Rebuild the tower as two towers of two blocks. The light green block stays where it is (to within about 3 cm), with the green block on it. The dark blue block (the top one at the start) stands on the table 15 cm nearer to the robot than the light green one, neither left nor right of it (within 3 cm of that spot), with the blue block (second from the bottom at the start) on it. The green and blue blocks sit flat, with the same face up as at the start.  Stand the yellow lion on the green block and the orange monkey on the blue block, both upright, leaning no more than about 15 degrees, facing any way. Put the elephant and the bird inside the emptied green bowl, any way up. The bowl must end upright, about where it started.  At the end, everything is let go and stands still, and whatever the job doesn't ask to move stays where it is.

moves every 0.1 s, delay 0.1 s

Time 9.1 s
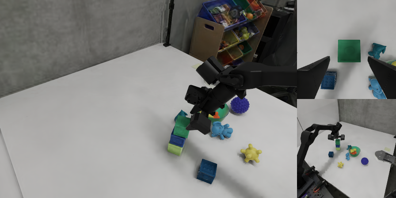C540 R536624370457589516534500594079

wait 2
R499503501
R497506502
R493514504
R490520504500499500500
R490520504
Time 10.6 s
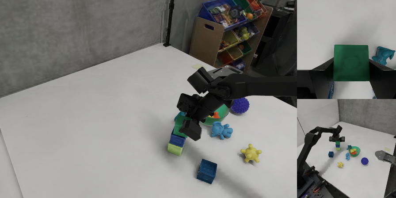C540 R531634373456588515533500594047

R500500499500500500495
R500500500500500500505
R500494500
R500489500
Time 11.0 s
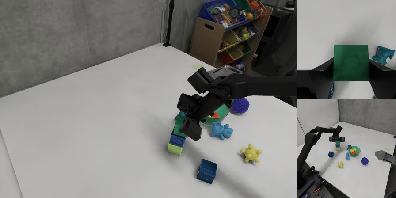C540 R531634372456589515534500594047

R497480491503500499500
R493475481506501497500
R487486462509501496500
R482498450511500496500
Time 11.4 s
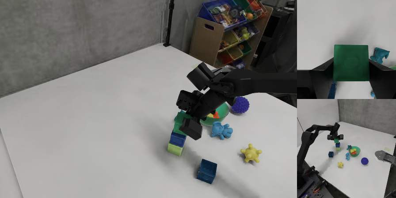C540 R529626365459589522534492594047

R481522449505495498500
R482536455498492500500
R484547461492490501500
R483552461491488501500
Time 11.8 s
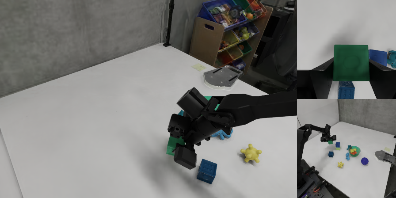C540 R521638347459589519526491596047

R487548472493491501500
R492542484496494500500
R497528494
R499516499
